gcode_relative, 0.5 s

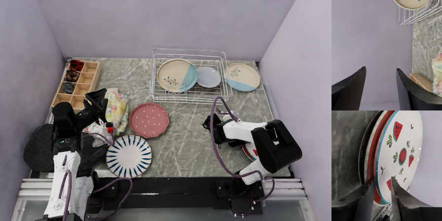R 206 -363 54, 35 -79 -50, -7 -55 83, 27. L 282 240 277, 70 -70 -12, -17 0 -99, 50. Camera -187 50 964, 51 -4 -86, -1 -100 4

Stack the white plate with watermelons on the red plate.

T1 G91 G1 X-6.0 Y75.8 Z20.7 A7.4 B4.1 C19.3 S32.0
T2 G91 G1 X0.0 Y0.0 Z0.0 A0.0 B0.0 C0.0 S49.8
